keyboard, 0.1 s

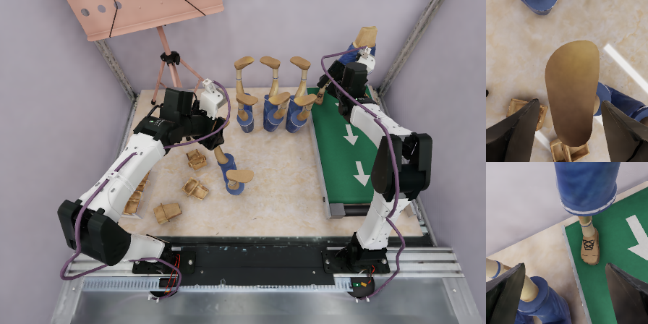R 302 656 703, 10 31 95, 87 44 -24, 84. L -111 629 465, 54 64 55, 72 -1 -70, 62. Camera 860, -3 87 50, 100 4 0

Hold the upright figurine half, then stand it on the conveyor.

R> a6 r4 s18 k2 q1 j7 z9 L> x43
